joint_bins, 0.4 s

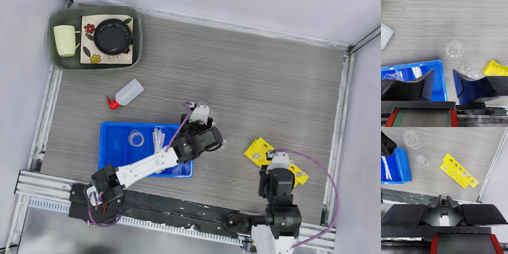R joints 9 58 82 -82 0 1, 178 -273 271, 52 9 -85, 17 -99 0, 16. L joints -55 113 100 -54 -31 -50, 312 -18 144, 62 3 -79, 4 -100 -1, 50. Camera 147 -22 1526, 12 1 -99, 18 -98 1

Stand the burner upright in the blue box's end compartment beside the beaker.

128 128 128 128 128 128 48 128 150 161 120 128 131 164
